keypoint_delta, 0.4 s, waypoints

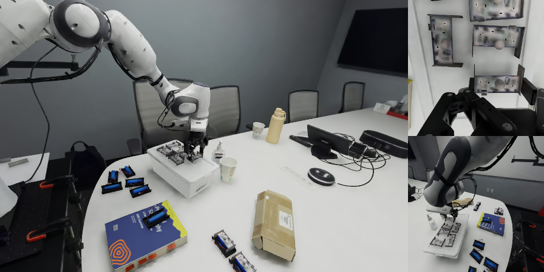R 2 515 811, 0 100 2, 69 -1 72, 70. Camera 664, 4 45 89, 100 -8 0

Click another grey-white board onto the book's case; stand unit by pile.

R476464443526499527470501467
